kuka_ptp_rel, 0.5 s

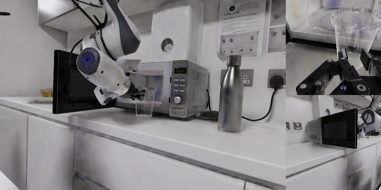R joints -14 -10 7 -152 145 141 24, 552 -9 87, 92 25 -31, 25 -97 -2, 32. Camera -28 -469 131, 80 59 -4, 60 -80 5

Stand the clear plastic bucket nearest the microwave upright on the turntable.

PTP_REL {A1 -0.83, A2 4.87, A3 -1.18, A4 -0.07, A5 0.01, A6 -4.53, A7 -3.99}
GRIP(88.0)
